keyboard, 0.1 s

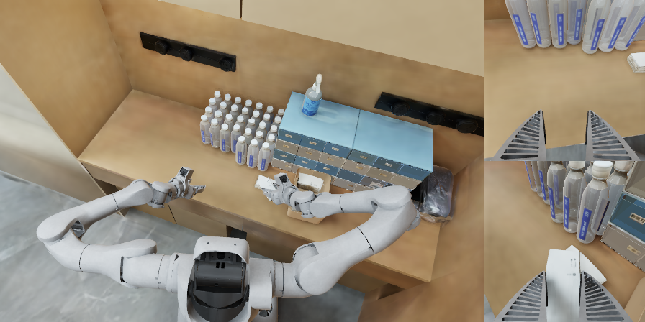R 163 1241 651, -30 75 58, 89 0 46, 52. L -178 1238 662, 28 79 54, 89 0 -46, 66. Camera 1351, 2 84 54, 100 -3 0

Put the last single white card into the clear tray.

R> d12 r6 s2 q4 x4
